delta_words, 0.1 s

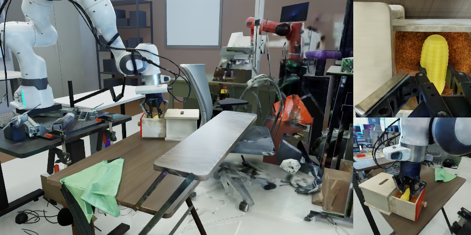R -95 345 1236, 9 100 0, -99 9 5, 29. Camera 418, 0 26 97, 100 0 0

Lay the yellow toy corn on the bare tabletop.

R left 9 up 18 away 1 tipleft 1 close 28
